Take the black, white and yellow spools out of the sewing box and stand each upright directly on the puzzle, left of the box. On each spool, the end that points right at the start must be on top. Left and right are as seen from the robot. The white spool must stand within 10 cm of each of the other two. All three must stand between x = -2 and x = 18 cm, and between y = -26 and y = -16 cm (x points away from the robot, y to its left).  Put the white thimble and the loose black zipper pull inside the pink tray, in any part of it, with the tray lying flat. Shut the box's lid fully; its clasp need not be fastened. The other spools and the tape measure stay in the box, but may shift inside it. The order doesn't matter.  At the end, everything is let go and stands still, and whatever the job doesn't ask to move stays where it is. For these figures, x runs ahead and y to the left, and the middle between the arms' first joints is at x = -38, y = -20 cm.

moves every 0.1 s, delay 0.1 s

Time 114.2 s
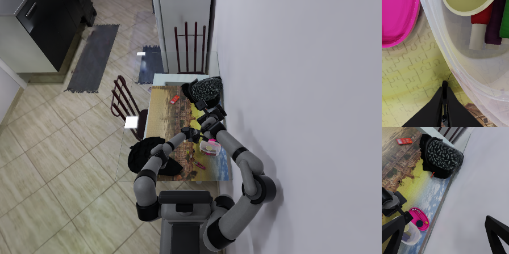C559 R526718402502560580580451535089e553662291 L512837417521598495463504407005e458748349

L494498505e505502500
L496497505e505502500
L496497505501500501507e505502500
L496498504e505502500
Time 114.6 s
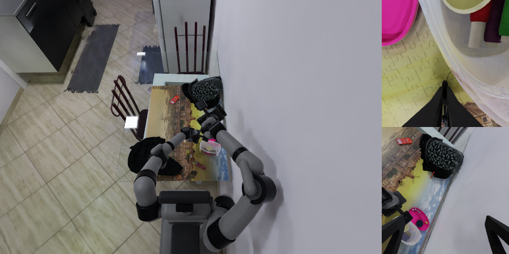C559 R526718402502560580580451535089e553662291 L512837417521598496463504407005e458747349

L497498503e505502500
L498498502e505502500
L499499501e505502500
Le505503500
Le505503500
L499496500
L498493500
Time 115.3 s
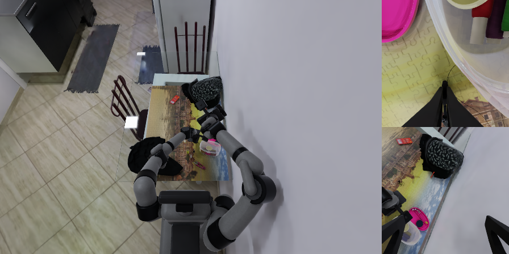C559 R526718402502560580580451535089e553662291 L511837417521598496464504407005e458747350

L499490501
L501489501
L502485500
L502481500
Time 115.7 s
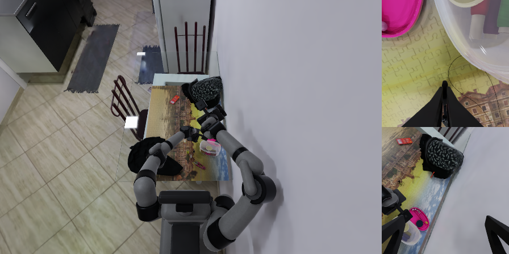C559 R526718402502560580580451535089e553662291 L511833418521598496464504407005e455745350

L503477500
L502476501
L501485500
L500495500
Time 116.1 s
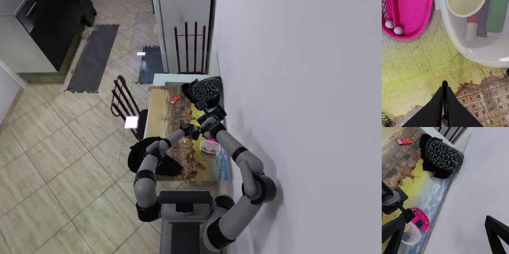C559 R526718402502560580580451535089e553662291 L511824418521598497464505407005e452743350

hold
L501501498
L502500498
L502500498
L502500498
L501500498
hold
